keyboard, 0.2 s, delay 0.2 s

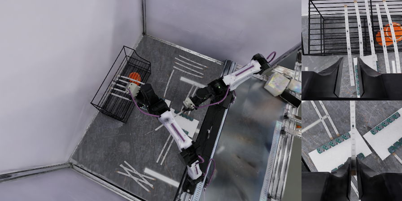R 214 985 254, -69 58 -43, -55 -3 84, 8. L -94 911 304, -73 57 38, 45 -1 89, 27. Camera 1142, 1 95 31, 100 -1 0

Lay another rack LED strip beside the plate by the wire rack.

R> d1 f19 s18 i1 q4 l1 x8 L> a9 f4 w4 l1
